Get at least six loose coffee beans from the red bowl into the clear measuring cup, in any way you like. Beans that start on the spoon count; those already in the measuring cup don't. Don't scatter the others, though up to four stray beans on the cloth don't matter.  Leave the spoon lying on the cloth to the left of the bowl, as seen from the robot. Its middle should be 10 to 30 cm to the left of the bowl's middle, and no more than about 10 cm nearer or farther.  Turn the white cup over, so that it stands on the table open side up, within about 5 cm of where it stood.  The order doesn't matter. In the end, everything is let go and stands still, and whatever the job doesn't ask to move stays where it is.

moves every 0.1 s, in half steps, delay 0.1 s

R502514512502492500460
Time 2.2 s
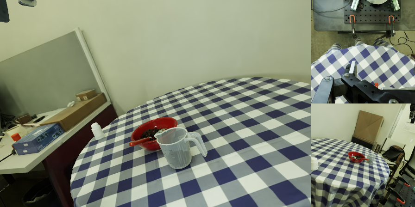C518 R452479332478595480415492552088e391406254

R506526523504484501460
R509548542506472499460
R513564555508464499467
R513558547506468499476
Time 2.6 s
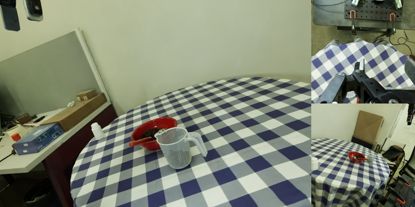C518 R453483335480596480411491545061e393405255

R514560549506464499486
R518562552506460499500
R517552543506466499500
R517556547506464499500
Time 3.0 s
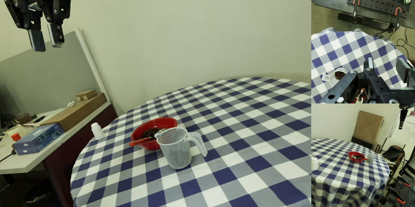C518 R454492343483597481405489529041e397404260

R520562552506460499500
R519552544507466497500
R519558546507464497500
R520562550509460497500
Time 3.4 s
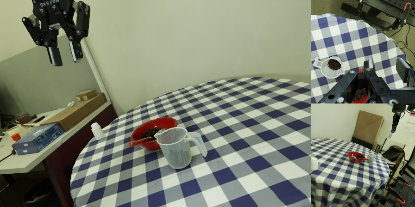C518 R456500351486597481401488513041e401403266

R519552542506466499500
R519556546506464499500
R522562552508460499500
R521552544506466499500
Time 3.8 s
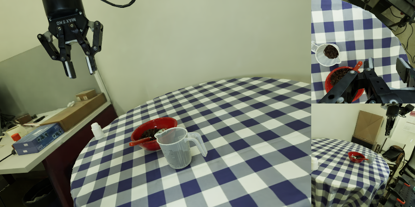C518 R457508358489598483401488495041e405402273

R520556548506464499500
R521560554509462497500
R520548548507466497500
R522554552506464499500
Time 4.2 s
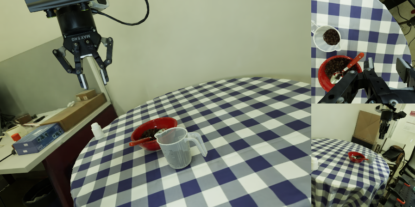C518 R459517365493599485403489477041e408402280

R525556557508460499500
R524548551506466499500
R523554557508464499500
R522558562508462499500
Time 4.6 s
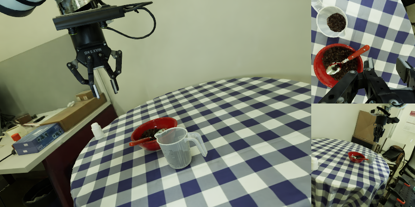C518 R461526372496599488409491460041e412403288

R519548556508468499500
R519554560508466501500
R520558566508462501500
R517548558508468501500
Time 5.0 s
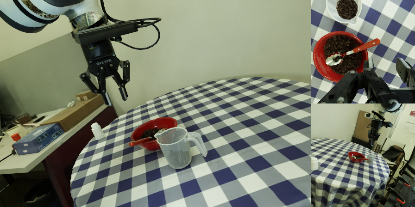C518 R463534379498600490417493445041e415406297

R516556563508466501500
R515558567510462502500
R512550561510466502500
R513548557508470501500
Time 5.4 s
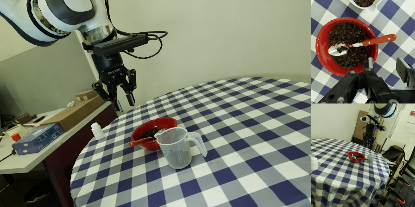C518 R465541385500600493426495433041e418409304

R512542553508472501500
R512538549508474501500
R511532542506478503500
R512526536506482503500
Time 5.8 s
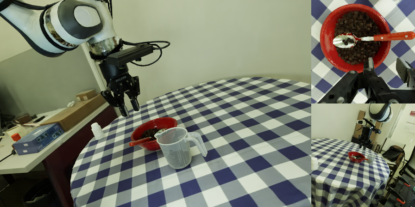C518 R466549393501600496438497422041e420413312

R511520532506486503500
R512516528506488501500
R508514526506488501500
R508514526506488501500
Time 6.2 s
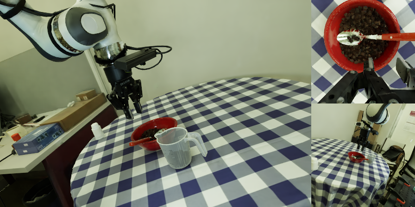C518 R467552396501600497443498418041e422415315

R506514523506490503500
R507512521506492503500
R507506517504494503500
R506502515504496503500
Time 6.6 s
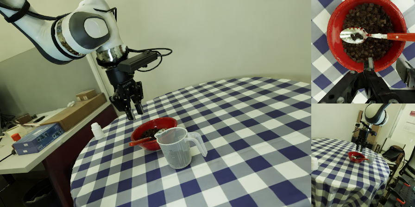C518 R467554398501600498447499415041e423416317

R504500513
R502498511
R503498509
R503498509
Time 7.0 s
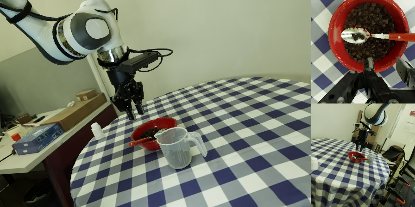C518 R468555398501600498447499415041e424417318

R503498507
R503500505
hold
hold
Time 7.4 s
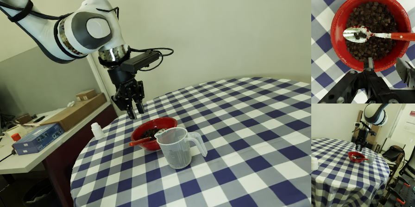C518 R468554399500600500448499415041e424417318

hold
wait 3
R499518504
R501538506
R502566512500498500500
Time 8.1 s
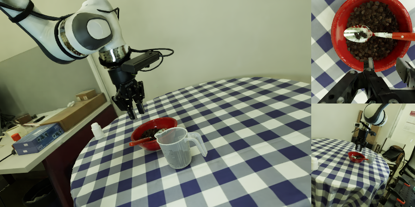C518 R468555400500600500448500415041e425418319

R503582517
R505584519
R506562515
R506550513500498500500
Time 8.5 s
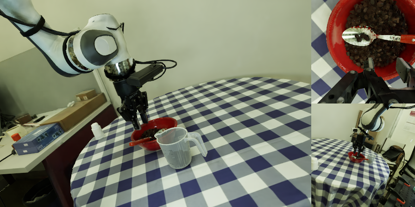C518 R468564401500600500449500414041e427422323

R506540511
R505534509
R503532507
R503526507
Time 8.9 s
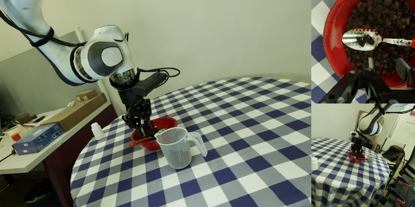C518 R469573402500600500449500414041e429427328

R501522504
R501520504
R500518502
R500518502
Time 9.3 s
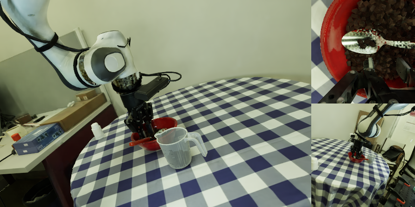C518 R469576403500600500449500414041e430429330

R500518502
R502512502
R502506502
R502502502500498500460
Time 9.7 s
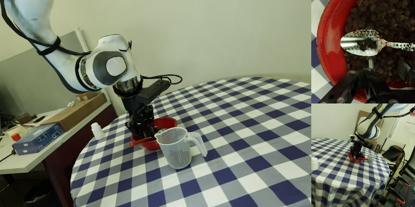C518 R469578403500600500449500414041e431430331

R500502500500498500460
R498502500500498500461
R497504495498500500471
R497506493498500500481
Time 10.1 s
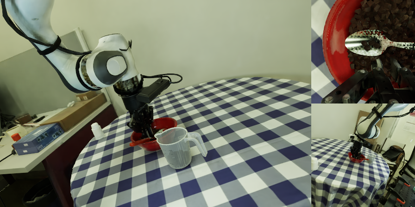C518 R469578404500600501450501414014e431431331

R497506493498500500490
R497504493498500500493
R497504493498500500493
R497504493498500500493
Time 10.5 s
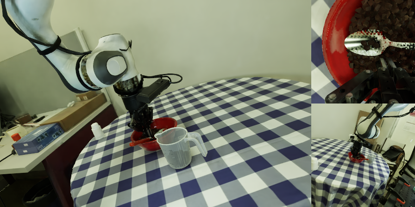C518 R469578404500600501450501414007e431431331

R497504493
R497504493
R497504493
R497504493
R497504493
R497504493
R497504493
R497504493
R497504493
R497504493
R497504493
R497504493
R497504493
R497504493
R497504493
R497504493
R497504493
R497488493
R497470493
R503456496
R511444498
R534452506
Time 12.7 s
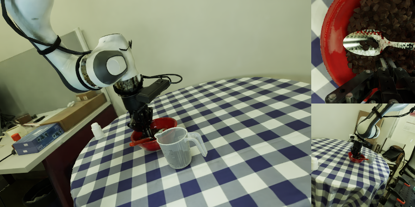C518 R469578403500600500450500414007e431431331

R555462513
R570476518
R576486521
R560490520
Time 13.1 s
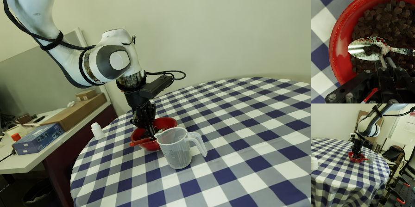C518 R472576403499600499449499414007e432430330

R541490521
R527486521
R519480519
R517476517502496498515
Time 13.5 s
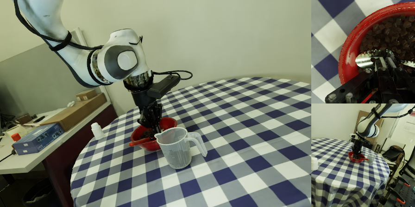C518 R478577403499600499449499414007e434432331

R518476515502498498515
R514478512500498498514
R511484506500498500506
R506490501
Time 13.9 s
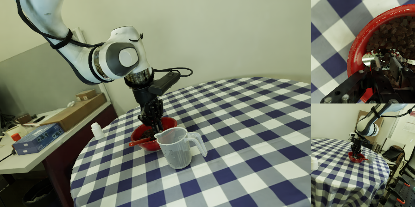C518 R479576406500600500450500414022e435433331

R503494496
R499496496
R496498497
R496498497
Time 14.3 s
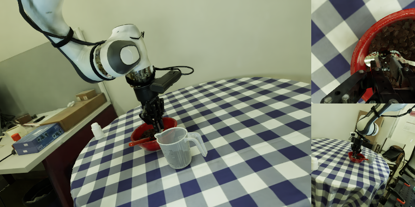C518 R480575406500600500450500413022e435433331

R496498497
R496498497
R490482496500500500522
R487468494500500500522
R470446487500500500519
R455430480500502500510
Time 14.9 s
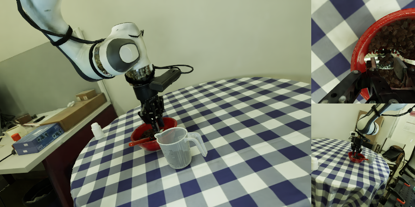C518 R480573406500600500450499413038e434431330

R449434477
R451442476
R463464480
R476482484
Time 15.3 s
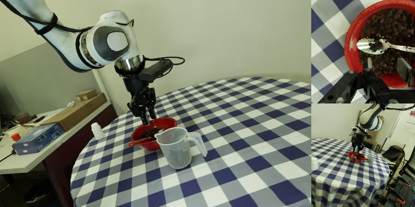C518 R475564404499600500452500413044e430425325

R486496490
R491502494
R494502497
R496502501
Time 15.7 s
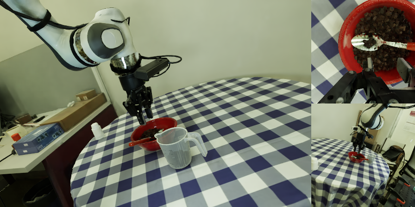C518 R473562402499600499451499413044e429423323

R497500504
hold
hold
hold
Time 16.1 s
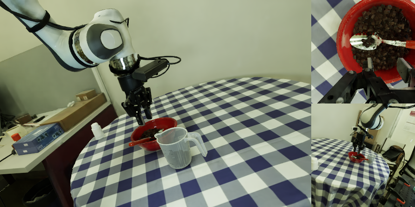C518 R472562402499600499449499414044e429423323

hold
hold
hold
hold
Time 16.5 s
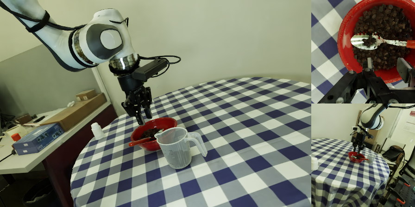C518 R472562402500600500449499414044e429423323

R501498494500506500500
R500494490500514498500
R497490481498528498500
R494486475498540498500
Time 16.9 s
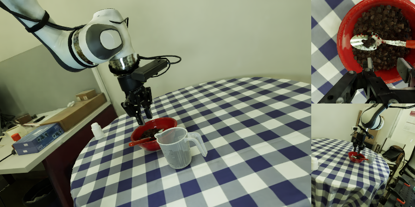C518 R472562402500600500447500415044e429422323

R490482472498546498500
R489482470498548500500
R487480469498550500500
R487482469500552500500
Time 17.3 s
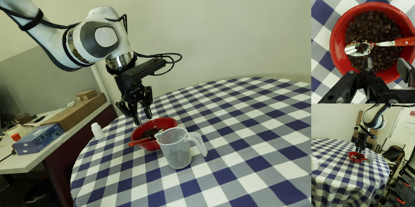C518 R472560398501600498428500430044e426420321

R485482469500552500500
R484482471500552500500
R484484473498552500500
R486486473498552502500
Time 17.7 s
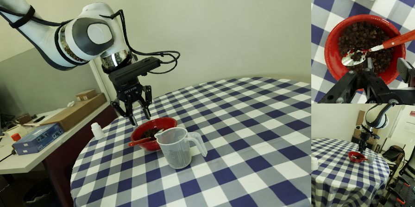C518 R470558393502600497413500451044e423417318

R486490473494552501500
R486494473491552503500
R484498473489552504500
R486500475487550506500
